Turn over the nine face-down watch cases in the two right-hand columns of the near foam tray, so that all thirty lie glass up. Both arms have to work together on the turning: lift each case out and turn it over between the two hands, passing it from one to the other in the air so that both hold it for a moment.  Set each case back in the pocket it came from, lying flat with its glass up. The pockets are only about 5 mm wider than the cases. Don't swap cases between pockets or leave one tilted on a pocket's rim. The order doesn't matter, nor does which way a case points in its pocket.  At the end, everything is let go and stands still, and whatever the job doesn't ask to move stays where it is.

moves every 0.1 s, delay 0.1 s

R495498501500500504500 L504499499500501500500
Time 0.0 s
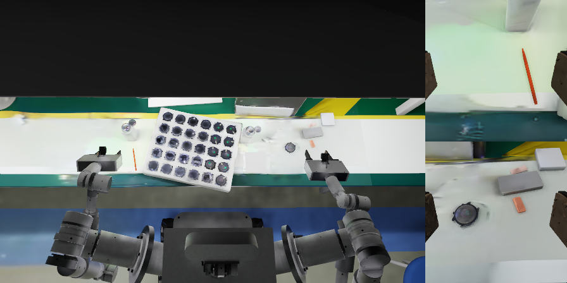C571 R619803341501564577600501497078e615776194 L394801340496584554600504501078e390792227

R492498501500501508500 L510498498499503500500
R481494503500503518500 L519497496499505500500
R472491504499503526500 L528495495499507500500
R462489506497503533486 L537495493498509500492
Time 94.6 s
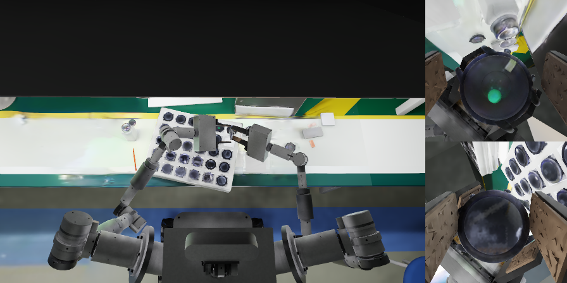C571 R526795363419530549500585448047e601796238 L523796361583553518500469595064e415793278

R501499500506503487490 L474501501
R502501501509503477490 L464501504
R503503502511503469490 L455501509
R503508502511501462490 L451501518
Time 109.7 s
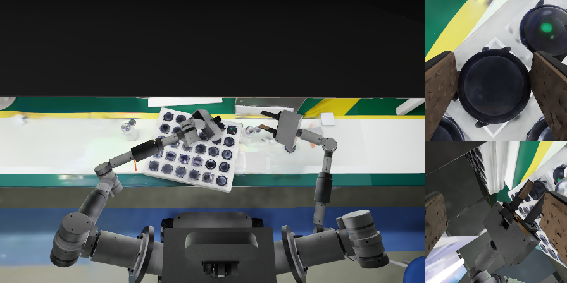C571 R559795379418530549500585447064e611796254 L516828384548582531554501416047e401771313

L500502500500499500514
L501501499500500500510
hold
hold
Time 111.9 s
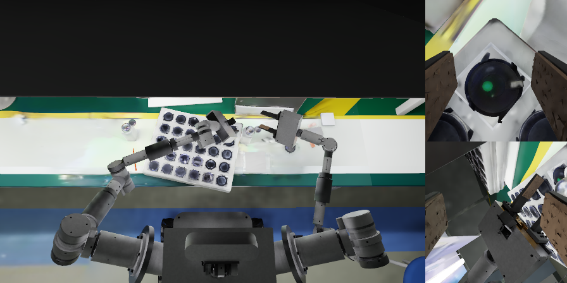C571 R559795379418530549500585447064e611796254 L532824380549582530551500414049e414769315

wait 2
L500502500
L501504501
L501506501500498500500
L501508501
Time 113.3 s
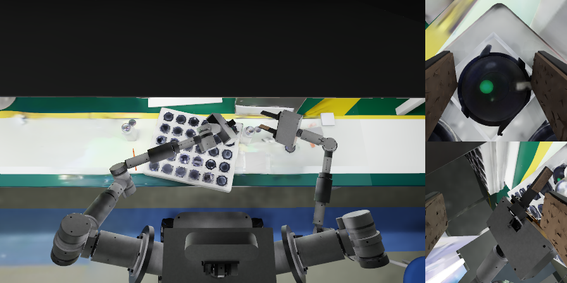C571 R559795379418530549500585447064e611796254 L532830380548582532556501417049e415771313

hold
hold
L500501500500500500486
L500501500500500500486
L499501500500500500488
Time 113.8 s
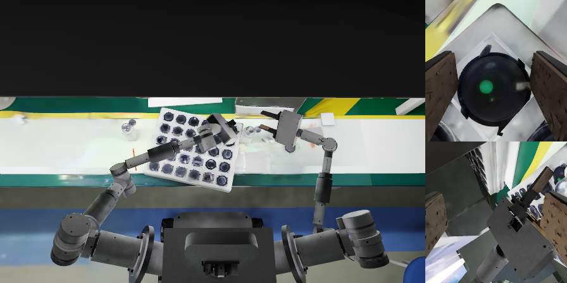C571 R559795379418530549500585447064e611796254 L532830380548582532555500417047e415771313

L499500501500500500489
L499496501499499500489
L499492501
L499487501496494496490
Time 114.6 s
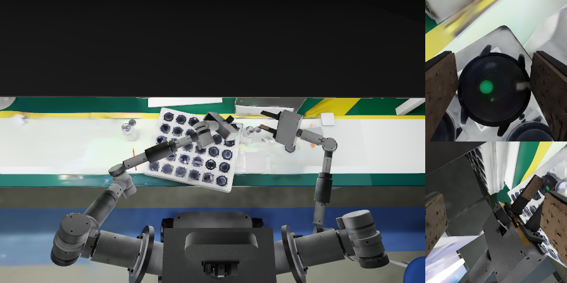C571 R559795379418530549500585447064e611796254 L532823381551580531566486426047e414772312

R500499500 L497476501480475483490
L496476500476472482490
L496476499473471481490
R496500500 L496477498471470480490e512516478
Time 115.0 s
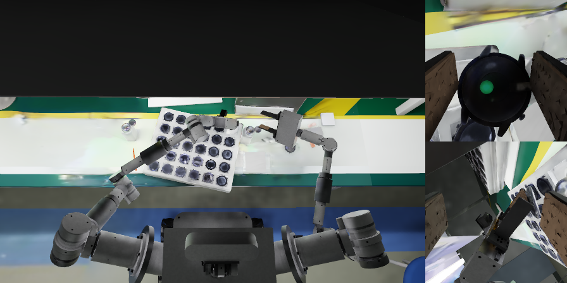C571 R559795379418530549500585447064e611796254 L530812381560575527580446473047e414778306

R493500500 L496478497469470479490e515516476
R486500499 L499480495467471480490
R480499499 L497482497467472481490
R476499500 L498484496468475482490
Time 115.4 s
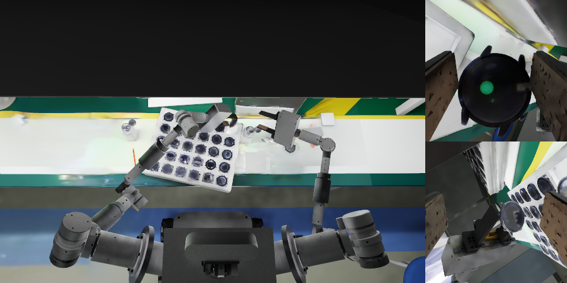C571 R556796379419531550500585447064e610796254 L528802380571567523556427539047e420783297

R473500500 L499488494469477483490
R471500500 L499491495471480486490
R471499500 L500494495474483488490e500503494
R474499500 L500496496479486490490e494502497
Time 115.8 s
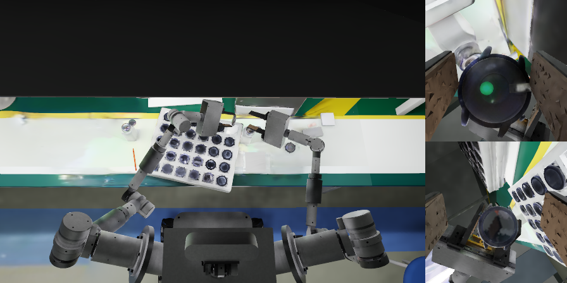C571 R545796379419531550500585447064e604796253 L528797378579559519519448583047e425786291

R478500500 L500499496482490492490
R485499500 L500501498488493495490
R490499500 L501500499493496497490
R495500500 L500500500497498498490e492500504
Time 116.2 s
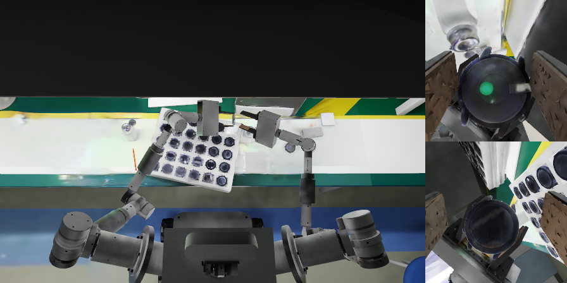C571 R537796379419531550500585447064e600796253 L527796378582554518502467594047e424787289

Le490500504
hold
hold
hold
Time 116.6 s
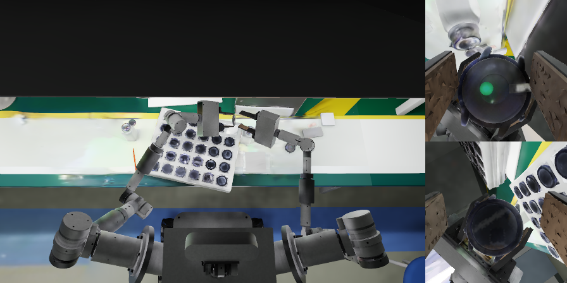C571 R536796379419531550500585447064e600796253 L527797378583554517500469595047e422787290

R497499500
R494500500
R490500500
R488500500
R489500499
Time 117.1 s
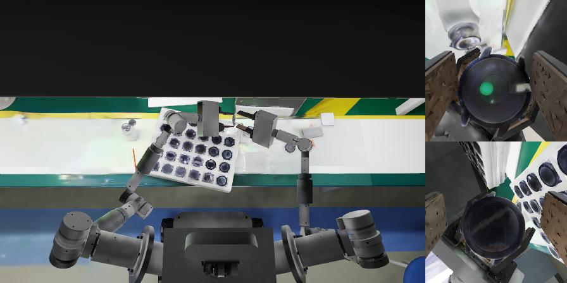C571 R533796379419531550500585447064e599796253 L527797378583554517500469595047e422787290

R492500499
R496499500500500500471
R499499501500500500471
R500500500500500500488
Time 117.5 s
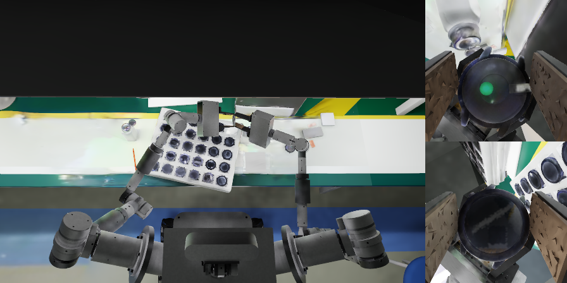C571 R530796379419531550500585447047e597796253 L527797377583554517500469595047e422787290

R500500500500500500488
R500500500500500500488
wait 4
L500500500500500500518
L500500499500500500518
L499500500500500500506
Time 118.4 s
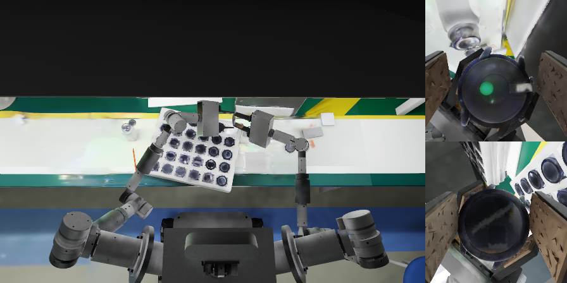C571 R530796379419531550500585447047e597796253 L527797378583554518500469595061e422787290

L497500500e488498507
R500499500503502493490 L486500500e480500505
R500499499505503487490 L475501500
R499502496507504477490 L463501500
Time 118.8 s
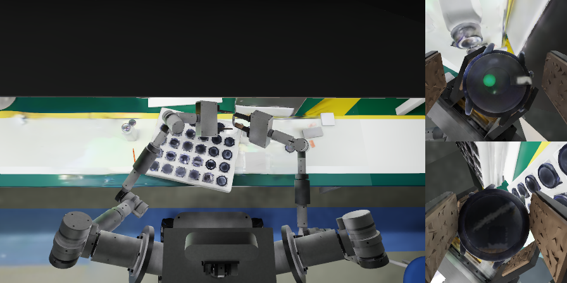C571 R530796379421534551503586448047e597796253 L526796377583553517500469595064e418787291

R498503494509505469490 L455501500
R497507493509503462490 L450502500
R495512491507502457490 L448502500
R493516491505500454490 L453501501
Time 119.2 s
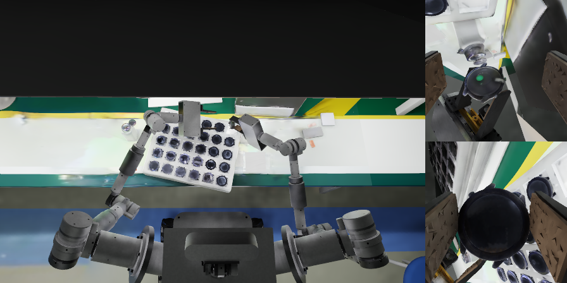C571 R529799376449561561544579457047e596796256 L505796377583553517500469595064e407790288

R491519491502499452490 L458501501
R489519491498497456490 L470501500
R491520493495497460490 L481501500e496501496
R491520495494497468490 L490501500e501501498
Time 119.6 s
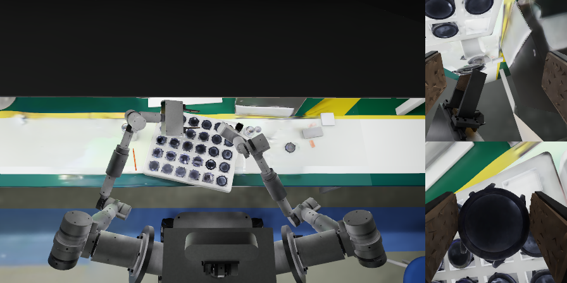C571 R526808371498580559585533459047e586792272 L489796378583553518499469595064e399790285

R494520497494497475490 L497500500
R497518503497495486490e497492521
R503521508499495494490e511499513
R507519511499494497490
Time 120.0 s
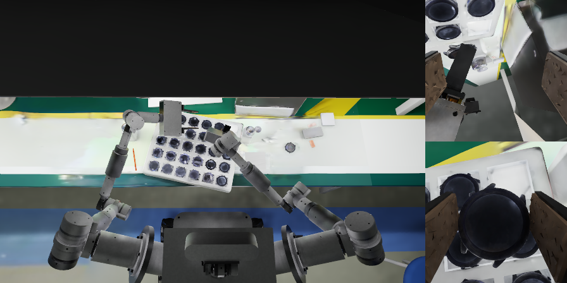C571 R522815370518582555593504463047e579787283 L488796378583554518500469595064e399791284

R510516513499494499490
R508511509500496500490
R506508506500497500490
R503504503
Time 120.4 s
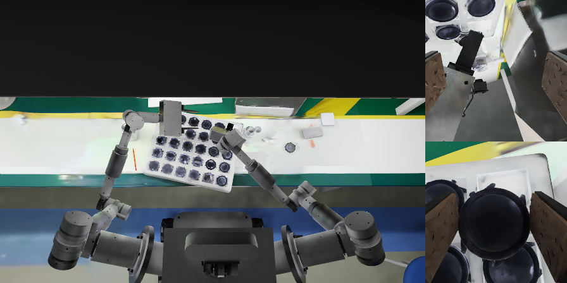C571 R526822375517582555595501469047e584788285 L488796378583554518500469595064e399791284

hold
hold
hold
R501502503500499500490
R503504505500498500490
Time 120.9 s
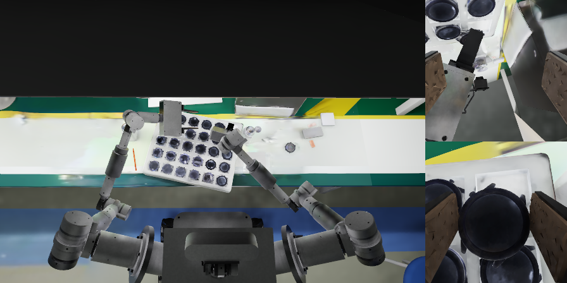C571 R527823376516582555596501471047e586788284 L488796378583554518500469595064e399791284

R506506507500497500490
R508509510500496500490
R508510510500496500490
R507509509500496500490
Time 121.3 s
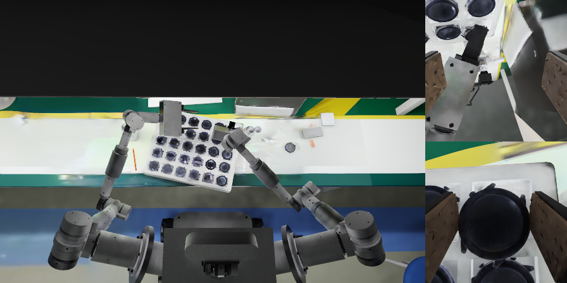C571 R529826379513581557597501477047e589789285 L488796378583554518500469595064e399791284

R504507505500497500490
R502505502500498500490
R501503501500498500514
R501501500500499500511
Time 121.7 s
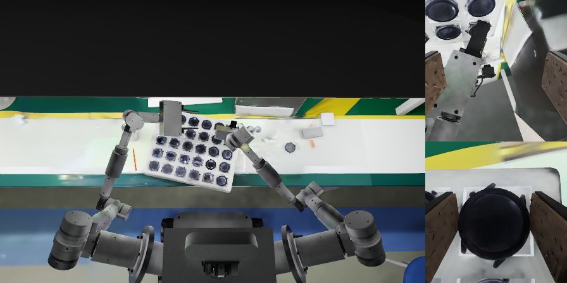C571 R530829381510582557598501481047e592790285 L488796378583554518500469595064e399791284

hold
hold
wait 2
R500496500
R500493500
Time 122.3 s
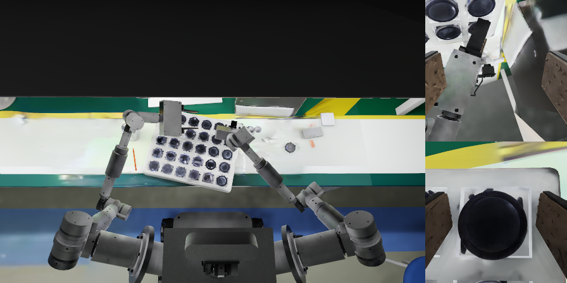C571 R531829381510582557598501481058e592790285 L488796378583554518500469595064e399791284

R500486498
R500480496
R499476490
R499474484
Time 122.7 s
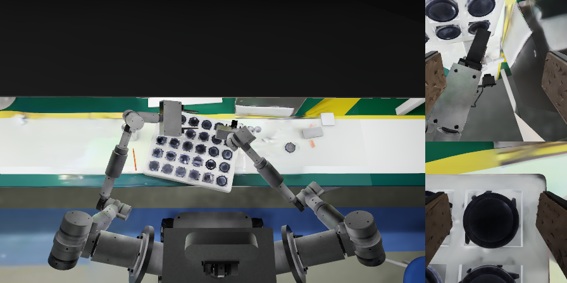C571 R531823379510582557598501482058e592790285 L488796378583554518500469595064e399791284

R500476481
R500478480
R499484486
R499490490
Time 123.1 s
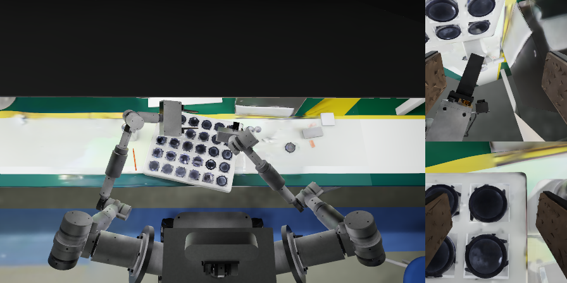C571 R531812373510582557598501481058e592790285 L488796378583554518500469595064e399791284

R500495495
hold
hold
hold
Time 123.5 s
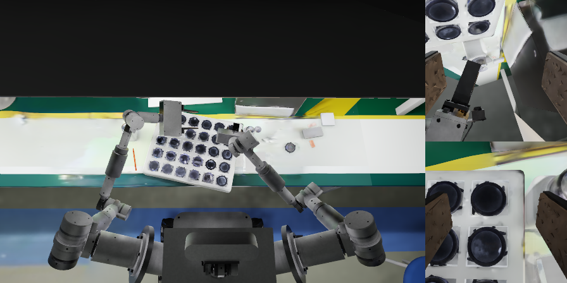C571 R531810371510581557598501481058e591790284 L488796378583554518500469595064e399791284

hold
hold
hold
hold
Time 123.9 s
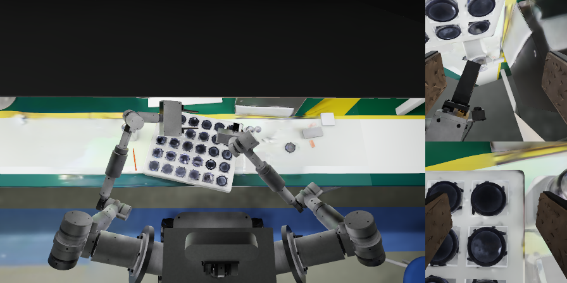C571 R531810371510581557598501481058e591790284 L488796378583554518500469595064e399791284

hold
hold
hold
hold
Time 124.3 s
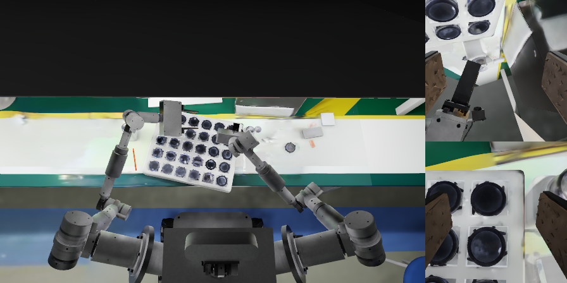C571 R531810371510581557598501481058e591790284 L488796378583554518500469595064e399791284

hold
hold
hold
hold
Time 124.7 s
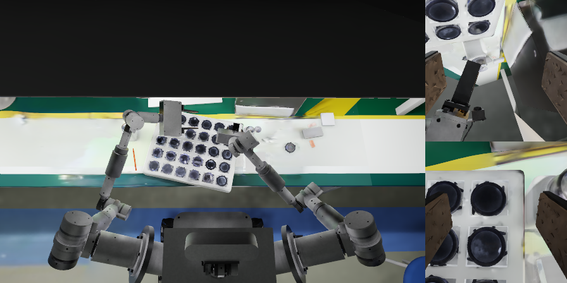C571 R531810371510581557598501481058e591790284 L488796378583554518500469595064e399791284

done
